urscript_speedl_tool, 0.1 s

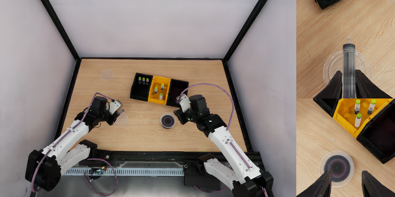R 161 774 363, -39 74 55, 83 1 56, 37. L -176 866 386, 44 78 44, 72 -1 -70, 15. Camera 968, 0 87 49, 100 0 0

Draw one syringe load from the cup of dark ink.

speedl(in_tool([0.000, 0.000, 0.000, 0.00, 0.00, 0.00]), a=5) # right
rq_move(157) # right
speedl(in_tool([0.077, 0.028, -0.099, -0.04, -0.42, -0.61]), a=5) # left
rq_move(255) # left
